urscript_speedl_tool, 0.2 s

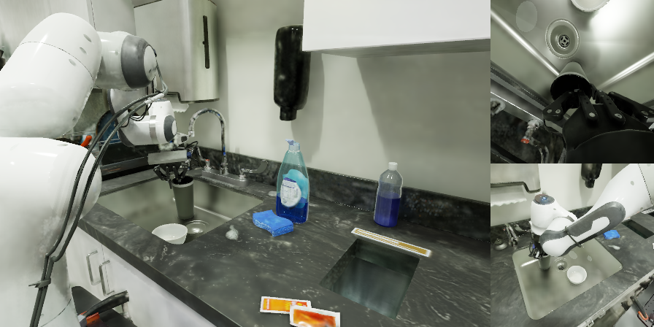R -290 408 1105, 3 98 18, -99 6 -12, 24. Camera 405, 0 28 96, 100 1 0

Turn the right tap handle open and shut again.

speedl(in_tool([0.000, 0.001, -0.031, -0.01, -0.02, -0.02]), a=5)
rq_move(163)
